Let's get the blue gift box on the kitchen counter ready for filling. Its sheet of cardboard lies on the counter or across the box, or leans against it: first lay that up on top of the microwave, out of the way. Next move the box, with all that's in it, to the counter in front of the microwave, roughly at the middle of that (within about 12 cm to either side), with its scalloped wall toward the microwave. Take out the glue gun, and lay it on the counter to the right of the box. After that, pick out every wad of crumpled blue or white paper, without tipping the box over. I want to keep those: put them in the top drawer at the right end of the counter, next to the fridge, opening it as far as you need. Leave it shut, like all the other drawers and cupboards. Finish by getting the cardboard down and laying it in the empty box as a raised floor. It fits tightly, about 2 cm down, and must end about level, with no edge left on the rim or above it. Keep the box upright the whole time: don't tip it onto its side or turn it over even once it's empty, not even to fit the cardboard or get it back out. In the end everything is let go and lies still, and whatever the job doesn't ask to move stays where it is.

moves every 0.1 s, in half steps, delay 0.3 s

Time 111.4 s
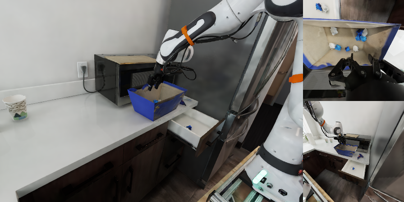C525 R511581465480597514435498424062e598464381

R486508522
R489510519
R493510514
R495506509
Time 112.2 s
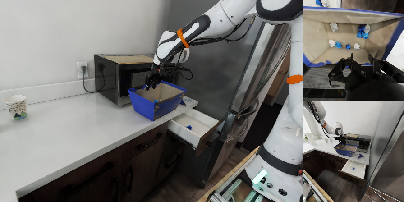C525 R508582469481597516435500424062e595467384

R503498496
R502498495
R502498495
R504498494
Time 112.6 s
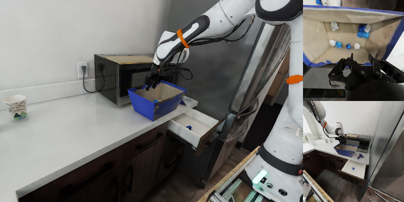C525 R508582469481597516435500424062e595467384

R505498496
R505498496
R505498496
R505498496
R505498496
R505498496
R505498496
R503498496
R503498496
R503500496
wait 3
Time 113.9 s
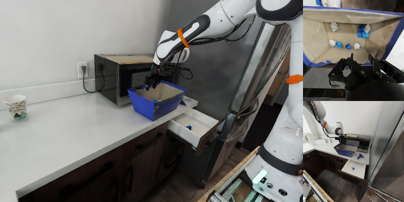C525 R508582469481597516435500424062e595467384

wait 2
R495524504
R490548507
R481594516
R470634525
R463660533
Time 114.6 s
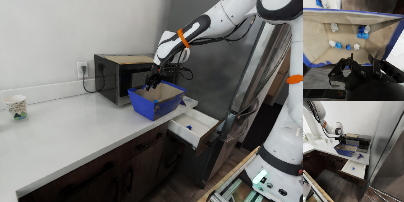C525 R509583468482597515435500424062e595467384

R456668538
R453638542
R453608542
R457576540503500505500
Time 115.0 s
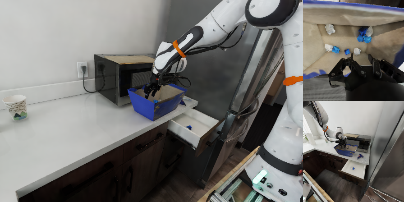C525 R509598468483598514435500424062e590473389

R462558536503500505500
R464548532503500505500
R467546529503500507500
R470538525503500507500
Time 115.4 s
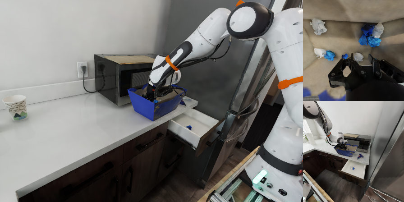C525 R506614470484598514436500424062e583482395

R475530523503500505500
R477522522503500505500
R479516521503500505500
R480514518503500505460
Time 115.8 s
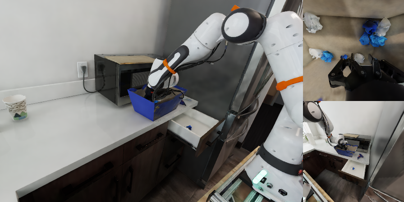C525 R504619471484598514435500424062e581486397

R482516518503500505460
R485516516503498505460
R488514512502498504460
R493508508501498502461
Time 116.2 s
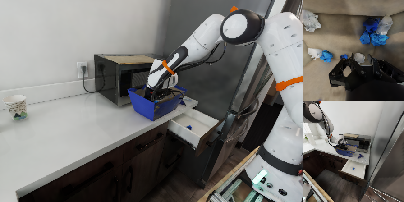C525 R503619473483597515435500424049e580487398

R496510502500498500466
R501512497499500498468
R501512497499500498468
R501512497499500498468
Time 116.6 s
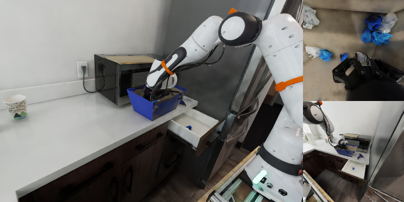C525 R502619474481597516435500424032e580488398

R501512497
R503512496
R503512496
R503512496
R507488492
R512464488
R522416481
R531372472
R544328462
R557304448
R569300441497500493490
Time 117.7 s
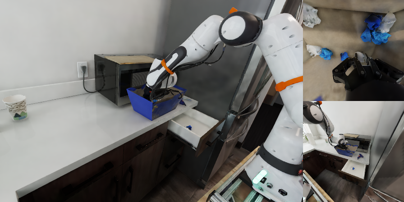C525 R501616475480597517436500424032e581486397

R576308437497500493490
R574348441497500493490
R567386446498500492490
R556436456498500492490
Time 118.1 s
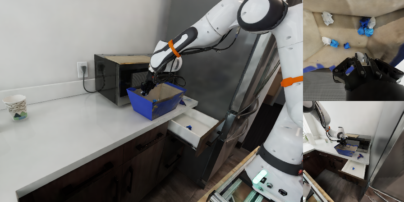C525 R503587473478596516436498423032e590473389

R546472463498502490490
R541492470498502490490
R536498474498502492490
R534494477498502492490
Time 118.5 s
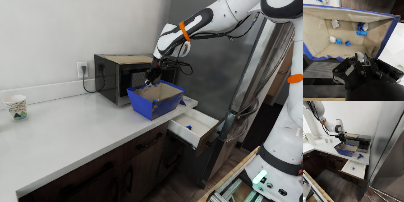C525 R506573470477596516436498423032e598465383

R532492478498502492490
R526488481499502494490
R519488484
R510492489
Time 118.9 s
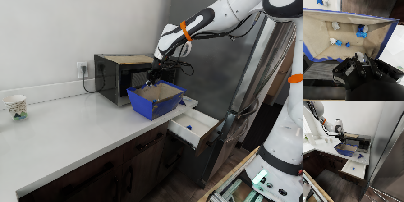C525 R508574469479597515437498423032e598465382

R506496493
hold
R497504504
R495504504
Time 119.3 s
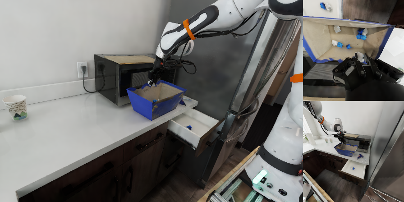C525 R511572466481597515436500423032e600463380

R495504504
R495504504
R495504504
R495504504
R495504504
R495504504
R495502504
R495502504
R494500505
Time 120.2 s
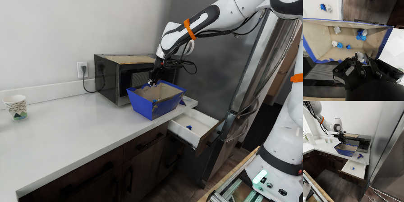C525 R512572466481597515436500423032e601463379

R494498505
R494498505
R495498504
hold
